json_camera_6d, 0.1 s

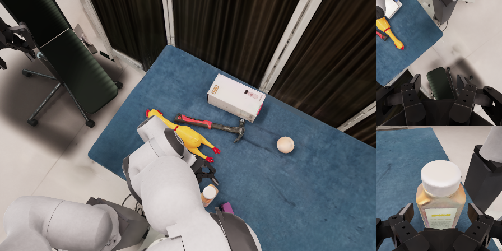R 63 231 981, 58 74 35, -70 67 -24, 85. L -403 -155 674, 0 34 94, -94 32 -11, 58. Camera 1092, 0 -34 -94
{"right": {"position": [0.063, 0.231, 0.981], "rotation": [0.412, 0.101, -0.905, -0.701, 0.670, -0.245], "gripper": 0.085}, "left": {"position": [-0.403, -0.155, 0.674], "rotation": [0.334, 0.887, -0.319, -0.942, 0.315, -0.112], "gripper": 0.058}}

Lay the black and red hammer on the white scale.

{"right": {"position": [0.062, 0.230, 0.981], "rotation": [0.413, 0.102, -0.905, -0.701, 0.670, -0.245], "gripper": 0.085}, "left": {"position": [-0.402, -0.155, 0.674], "rotation": [0.335, 0.887, -0.318, -0.942, 0.315, -0.112], "gripper": 0.058}}
